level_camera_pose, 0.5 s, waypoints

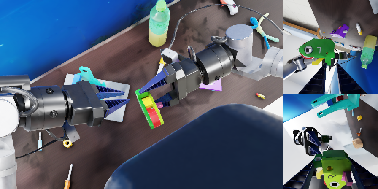R 8 669 191, -92 4 -40, 17 94 -28, 76. L -46 638 186, 81 55 23, -48 36 80, 25. Camera 878, 0 96 29, 100 0 0
R502667298408504460517594472076 L489660296581555523452536580025

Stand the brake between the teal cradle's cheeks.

R502667298408504460517594472035 L490654298584550518462533586025
